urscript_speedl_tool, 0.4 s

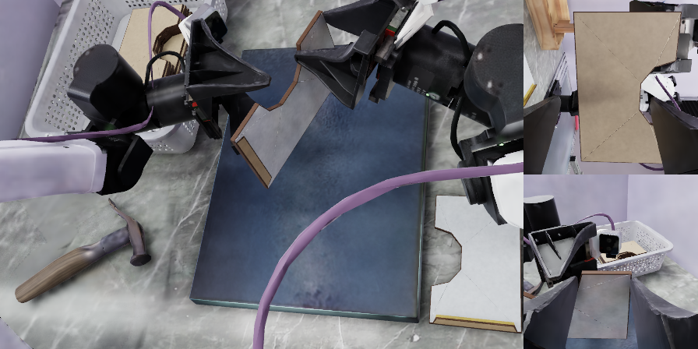R -76 443 395, -81 -26 53, 54 1 84, 50. L -147 510 375, 100 -2 4, -2 -100 4, 85. Camera 717, -26 84 47, 95 30 0

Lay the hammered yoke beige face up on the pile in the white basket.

speedl(in_tool([0.000, 0.000, 0.000, 0.00, 0.00, -0.02]), a=5) # right
rq_move(232) # right
speedl(in_tool([-0.015, -0.001, 0.020, 0.00, 0.00, 0.00]), a=5) # left
rq_move(0) # left
